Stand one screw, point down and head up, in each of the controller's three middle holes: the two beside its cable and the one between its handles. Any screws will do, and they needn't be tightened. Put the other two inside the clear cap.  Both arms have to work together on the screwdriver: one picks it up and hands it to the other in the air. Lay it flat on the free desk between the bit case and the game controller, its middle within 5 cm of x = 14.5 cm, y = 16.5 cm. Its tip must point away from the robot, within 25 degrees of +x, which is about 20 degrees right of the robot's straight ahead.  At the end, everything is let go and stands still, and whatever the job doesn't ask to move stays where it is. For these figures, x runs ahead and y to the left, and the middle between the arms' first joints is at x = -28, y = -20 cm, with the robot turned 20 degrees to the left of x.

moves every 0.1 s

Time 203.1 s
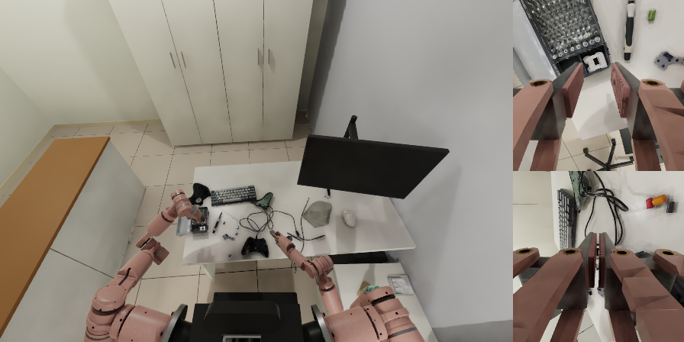C551 R514778370460554574525584453002e583767265 L415774383503599512596500473028e375728338

R487503485510500506500
R487503485511498504500
R487502485512498503500
R487503485516496497500
R487503485519493490500
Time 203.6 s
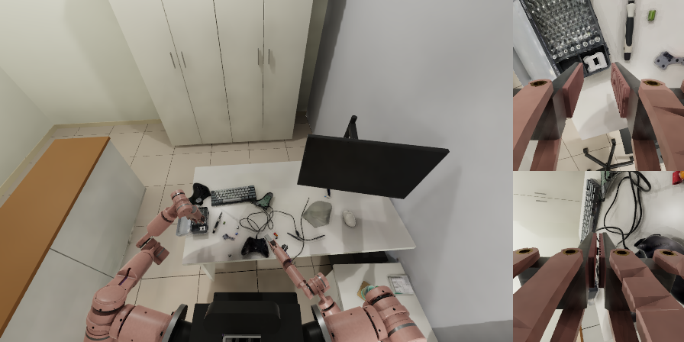C551 R507777363455531584526594479002e590765249 L415774383503599512596500473028e375728338

R486503485521491481500
R486502486523490474500
R486503486521490470500
R487506487520491468500e490496489
R488510489519491468500e489496489
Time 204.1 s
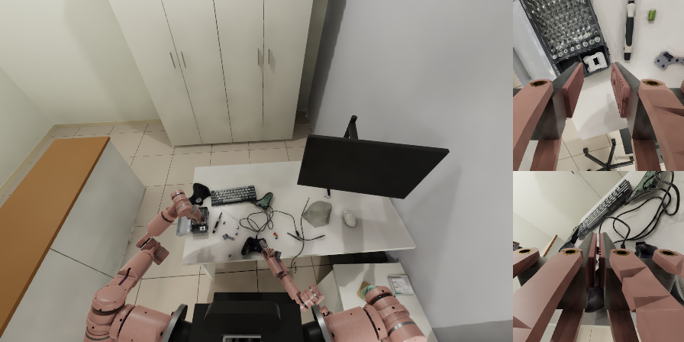C551 R500779357453522586572566522002e589763243 L415774383503599512596500473028e375728338

R489515489518492468500
R490517491518492469500
R492519493517492469500e497500501
R495515496514493474500e499501505
R496510498511494480500
